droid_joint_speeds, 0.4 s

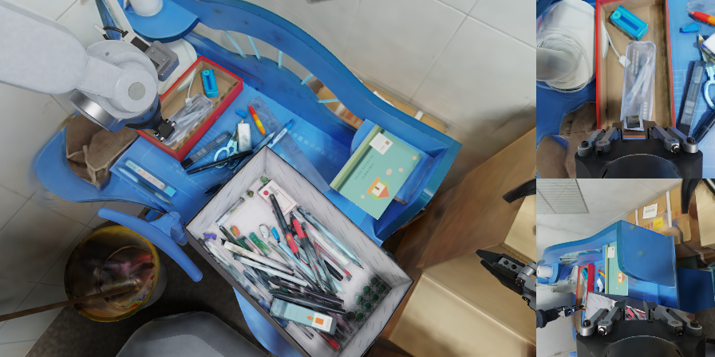R joints -106 -41 39 91 150 -42 -31, 504 -233 255, 23 70 -68, -4 -69 -72, 26. L joints -54 -52 129 -99 -150 21 -35, 458 333 55, 14 17 -98, -1 -99 -17, 28. Camera 289 -29 780, 27 17 -95, 56 -83 1

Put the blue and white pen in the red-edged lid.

[0.00, 0.00, 0.00, 0.00, 0.00, 0.00, 0.00, 0.71, -0.04, -0.13, -0.09, 0.06, -0.13, 0.10, -0.08, 0.70]
